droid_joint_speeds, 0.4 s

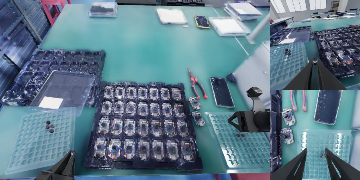R joints -49 57 71 -76 -80 -14 48, 491 -424 65, 35 3 -94, 4 -100 -2, 51. L joints 16 -40 -73 108 42 57 3, 386 163 66, 95 -15 -28, -18 -98 -7, 12. Camera 330 -21 518, 55 -4 -83, -2 -100 3

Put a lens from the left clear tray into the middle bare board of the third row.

[0.00, 0.00, 0.00, 0.00, 0.00, 0.00, 0.00, 0.48, -0.24, 0.13, 0.23, -0.14, 0.13, -0.05, 0.39, 0.94]
